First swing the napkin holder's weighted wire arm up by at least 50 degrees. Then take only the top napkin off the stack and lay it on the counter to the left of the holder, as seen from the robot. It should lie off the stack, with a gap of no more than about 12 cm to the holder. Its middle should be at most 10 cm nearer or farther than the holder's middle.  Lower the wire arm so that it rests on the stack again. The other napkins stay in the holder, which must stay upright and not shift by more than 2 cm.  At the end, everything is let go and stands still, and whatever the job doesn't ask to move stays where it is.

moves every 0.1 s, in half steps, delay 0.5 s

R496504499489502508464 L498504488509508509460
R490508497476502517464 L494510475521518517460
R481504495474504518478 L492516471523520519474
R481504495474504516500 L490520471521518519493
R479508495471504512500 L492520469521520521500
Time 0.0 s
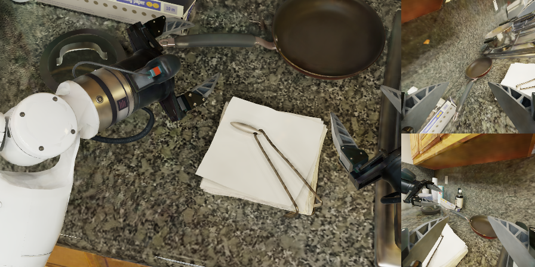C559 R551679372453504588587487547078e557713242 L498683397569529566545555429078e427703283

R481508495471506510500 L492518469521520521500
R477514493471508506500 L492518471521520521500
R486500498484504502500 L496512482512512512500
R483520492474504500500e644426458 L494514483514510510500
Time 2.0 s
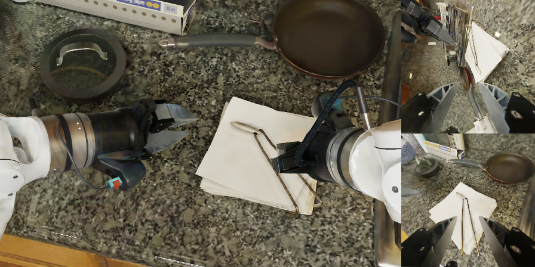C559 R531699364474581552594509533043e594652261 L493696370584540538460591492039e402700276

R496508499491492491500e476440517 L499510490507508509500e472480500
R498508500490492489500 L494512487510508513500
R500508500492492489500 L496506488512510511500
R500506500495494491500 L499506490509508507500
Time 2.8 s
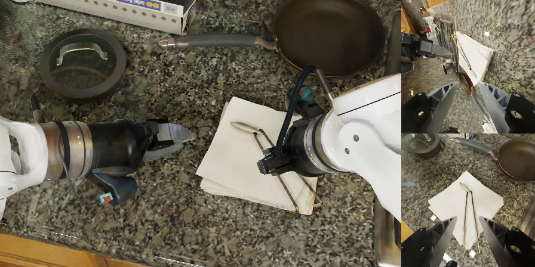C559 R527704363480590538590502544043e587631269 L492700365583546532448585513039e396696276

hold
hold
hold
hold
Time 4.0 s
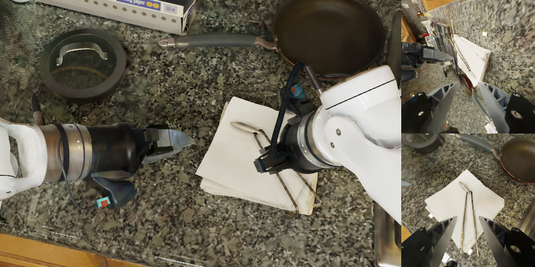C559 R527708366482591537589500545043e583627271 L491700365583546532447584515039e394694276

R501516504
R500512502e486480504
R500508500500502500479e488478502
R506502499500502498479
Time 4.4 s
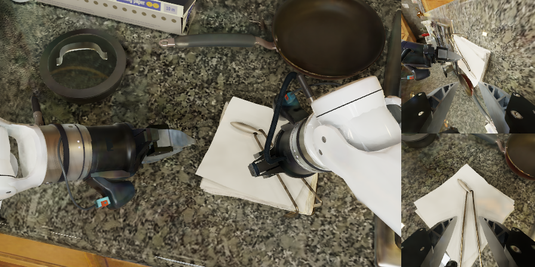C559 R526714367482591537590500544043e581627274 L491700365583546532447584515039e394694276

R504502497500500498488
R502502498500500500494
R502502498500500500494
R502502498500500500494
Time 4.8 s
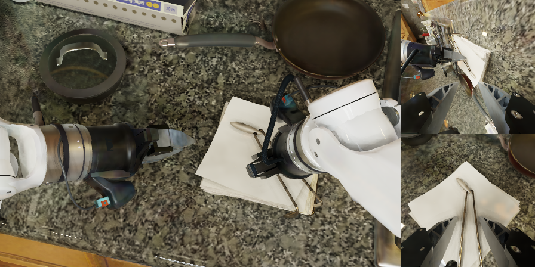C559 R525716368482591537590501544034e579626275 L491700365583546532447584515039e394694276

R501494496508500503504
R503488492519500507500
R506480487528500512500
R508478483532500514500
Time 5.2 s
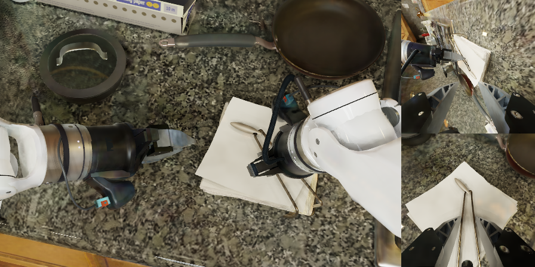C559 R526716368482591537590500543028e580625274 L491700365583546532447584515039e394694276

R507478481532500514500
R505480477532498514500
R507482477532498514500
R507486475532500516500
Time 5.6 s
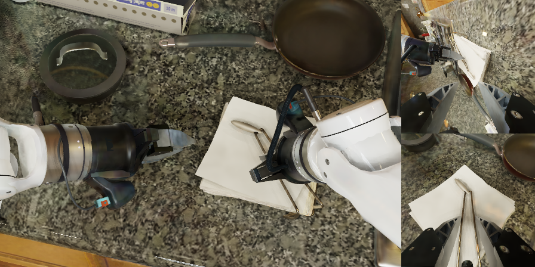C559 R526714367477585548590500543028e586627268 L491700365583546532447584515039e394694276

R506488473532500516500
R508492471530500516500
R508494471530500514500
R508496473530500514500
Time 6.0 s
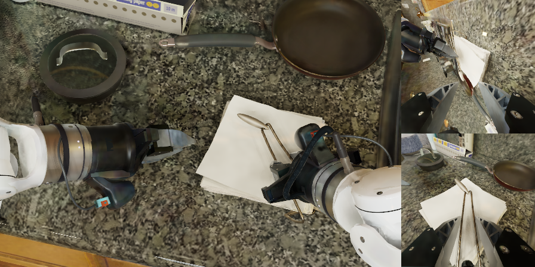C559 R528709364469567567590498543028e597633253 L491700365583546532447584515039e394694276

R505502481516500510500
R506506483513500508500
R504500483517500508500
R507504481515502508500
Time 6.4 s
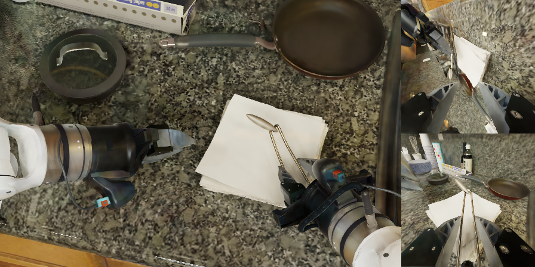C559 R530705360463545582590496543028e603640241 L491700365583546532447584515039e394694276

R506504487511502507500
R506504487511500507500
R506504487515500506500
R510504486515502506500
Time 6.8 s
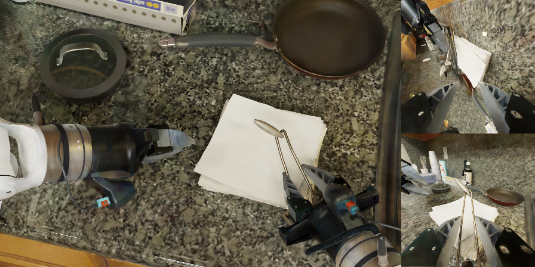C559 R531704356460530587590497543027e604645235 L491700365583546532447584515039e394694276

R507506491508502503500
R504506497
R504506499
R504506499
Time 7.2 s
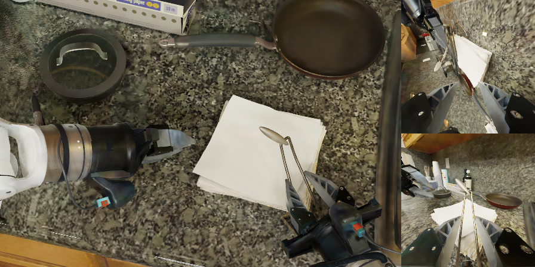C559 R532703354459518589591497542027e604647234 L491700365583546532447584515039e394694276

R504506499
R504506499
R504506499
R504506499
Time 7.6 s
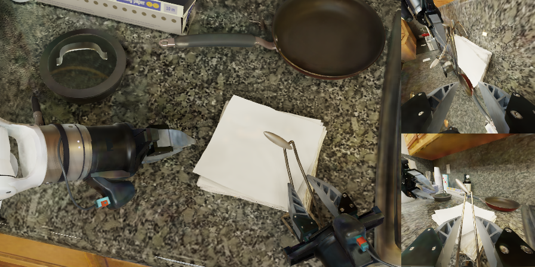C559 R532703353459514590591496541027e604648234 L491700365583546532447584515039e394695276

R502506500
R502506500 L505528503500502500500
R502506500 L509548505500504500500
R504506499 L508558501496504499500
R504506499 L508544501e488490502
R502506500 L504538501498504500500e478480505
R502506500 L498536500501504504500
R504506499 L498526500
R504506499 L502520498498502500500e486484504
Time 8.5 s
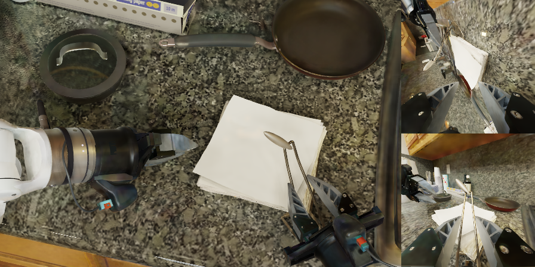C559 R532703353459513590591496542027e604648234 L493707365584546531448584517039e395696276

R502506500 L502520498e483478508
R502506500 L496520503500502502500
R504506499 L498518500
R504506499 L500518500500502500500
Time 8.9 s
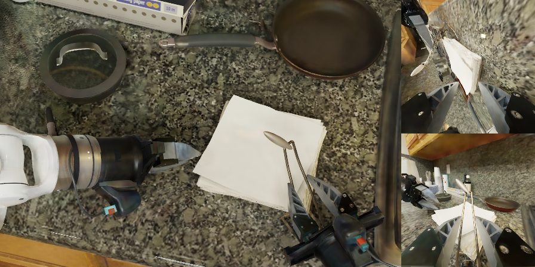C559 R532703353459513590591496542027e604648234 L493713366584546529449584517039e393694276

R502506500 L502512498e487480510
R502506500 L502508498e485478510
R504506499 L496504501
R504506499
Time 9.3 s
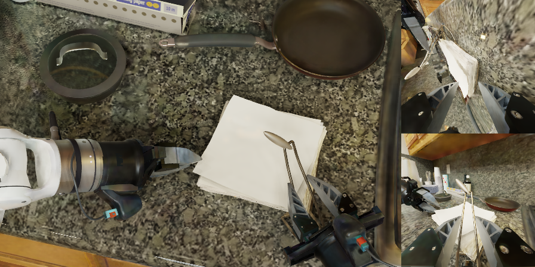C559 R532703353459513590591496542027e604648234 L493716366585545528449584518039e391692276

R502506500
R502506500
R504506499
R504506499
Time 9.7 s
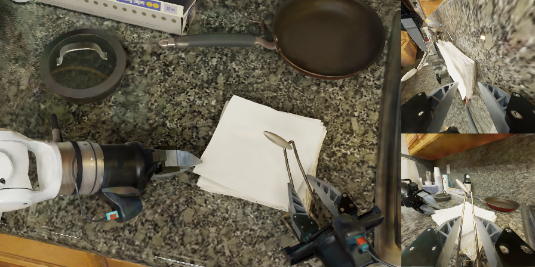C559 R532703353459513590591496542027e604648234 L494717365585545527449584518039e390690277

R504506499
R504506499 L510504497
R504506499 L521508493
R502506500 L525508490
R502506500 L523504489e497490508
R504506499 L513496494e491482509
R504506499 L503490495
R504506499 L498480500
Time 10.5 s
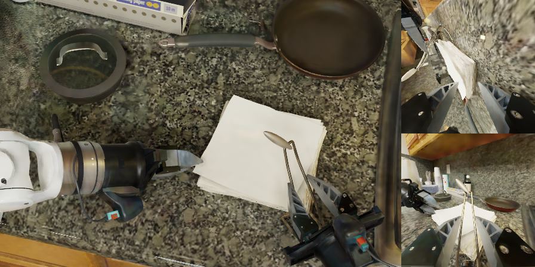C559 R532703353459513590591496542027e604648234 L495718365585545527449584518039e390690277

R504506499 L498476500
R504506499 L500472502
R504506499 L500472502e491478511
R504506499 L500482502500500502462e491480509
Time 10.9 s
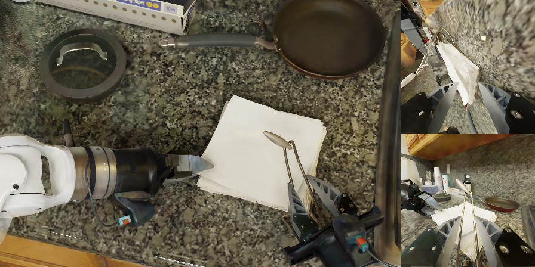C559 R532703353459513590591496542027e604648234 L498717364585545527449584518039e390689278

R502506500 L498494500500502502462
R504506499 L500498500500500500477
R504506499 L500502500500500500492
R504506499 L500502500500500500492
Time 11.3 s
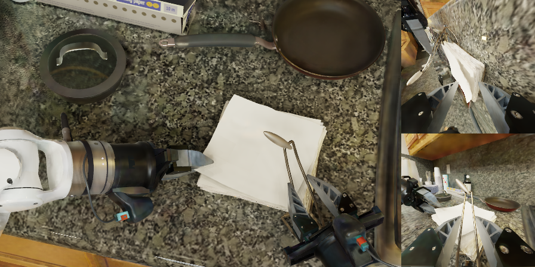C559 R532703353459513590591496542027e604648234 L498713364585545527450585517039e389687279

R504506499 L500502500500500500492
R504506499
R502506500
R504506499
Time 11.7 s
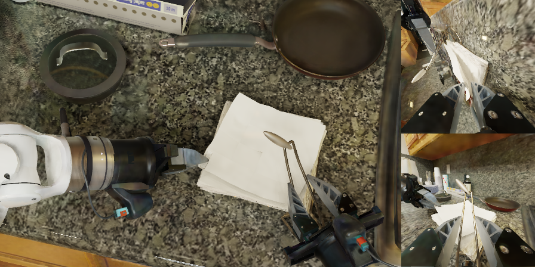C559 R532703353459513590591496542027e604648234 L498711364585546527449584518009e388685280

R504506499
R504506499
R504506499
R504506499
R504506499
R504506499 L492482501500498502492
R504506499 L486464502501496504492
R504506499 L462458503503494504492
R504506499 L440466502503492504492
R504506499 L448484503503492504492
R504506499 L447502499501494504492
R504506499 L437514495501494506492
R504506499 L445512498501494506492
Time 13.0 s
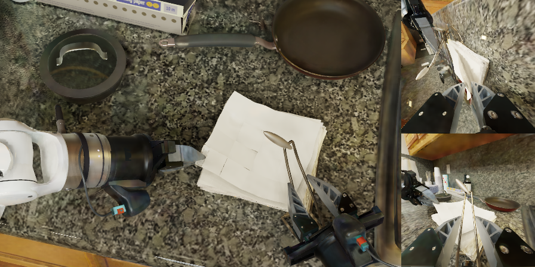C559 R532703353459513590591496542027e604648234 L495707364584547529448584517009e386683279

R504506499 L449518493501494504492
R504506499 L440526490501492504492
R504506499 L449528493499494506492
R504506499 L450530491499494504492
